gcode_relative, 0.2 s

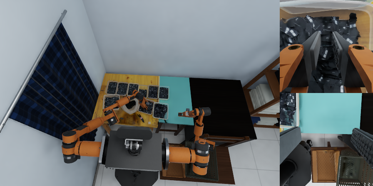R 377 -405 215, 25 0 -97, -3 -100 0, 73. L 503 -87 34, -7 -41 -91, -99 17 0, 18. Camera -105 -35 1535, 46 3 -89, 6 -100 0

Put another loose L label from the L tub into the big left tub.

T2 G91 G1 X-0.5 Y0.7 Z-0.1 A0.0 B0.0 C0.0 S3.6
